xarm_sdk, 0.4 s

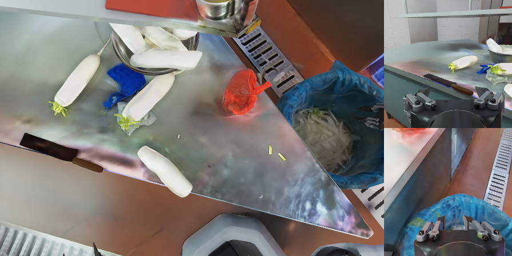R 230 -683 54, 53 21 -82, 37 -93 0, 35. L 412 321 187, 92 -27 -27, -28 -96 1, 90. Camera 323 -23 1260, 17 -12 -98, -59 -81 0
right.set_servo_cartesian([230.2, -683.2, 53.9, 179.8, -35.0, 21.6])
right.set_gripper_position(335)
left.set_servo_cartesian([412.3, 321.2, 187.3, 177.8, -74.4, -14.0])
left.set_gripper_position(850)

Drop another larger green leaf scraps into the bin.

right.set_servo_cartesian([272.2, -559.7, 66.2, 180.4, -34.2, 0.6])
right.set_gripper_position(340)
